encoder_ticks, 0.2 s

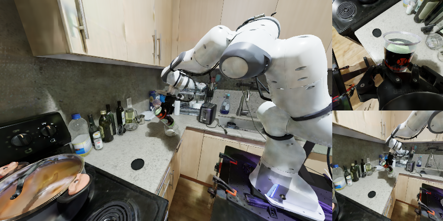R joints 49 39 -72 -110 67 107 65, 623 -39 217, 16 42 -89, 90 -43 -4, 74. Camera 214 563 523, 50 -80 -33, -84 -54 2
2602,2493,1233,796,2814,3267,2787,74

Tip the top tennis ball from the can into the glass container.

2622,2523,1193,816,2734,3274,2843,34
